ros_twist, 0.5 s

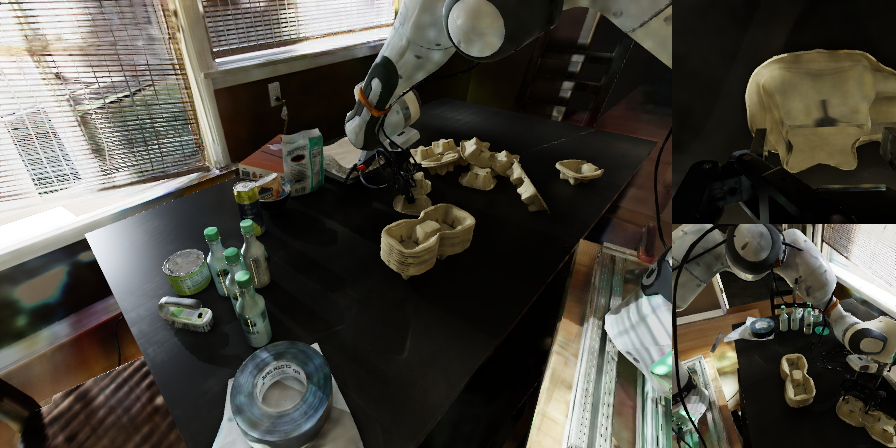R 529 -290 36, -38 -18 -91, 40 -92 1, 83. Camera 199 506 540, 50 -64 -58, -80 -59 -4

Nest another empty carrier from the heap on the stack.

twist: {linear: {x: 0.000, y: 0.001, z: -0.001}, angular: {x: 0.00, y: 0.00, z: 0.00}}
gripper: {position: 0.043}
